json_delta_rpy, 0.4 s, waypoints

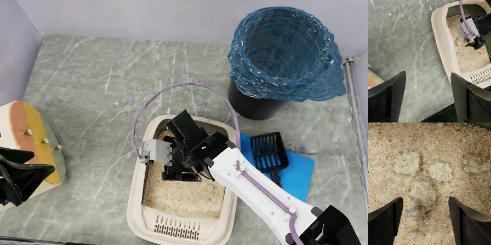R 291 11 52, -1 44 -90, 100 8 3, 64. L 227 281 308, 73 -47 -50, -38 -88 27, 59. Camera 156 -5 770, 34 3 -94, 8 -100 0

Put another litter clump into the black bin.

{"right": {"position": {"x": -6.7, "y": -4.1, "z": -28.8}, "rotation": {"roll": -2.4, "pitch": 1.4, "yaw": 0.0}, "grip": 0.75}, "left": {"position": {"x": 0.2, "y": 0.2, "z": 0.3}, "rotation": {"roll": 0.1, "pitch": -0.1, "yaw": 0.0}, "grip": 0.70}}
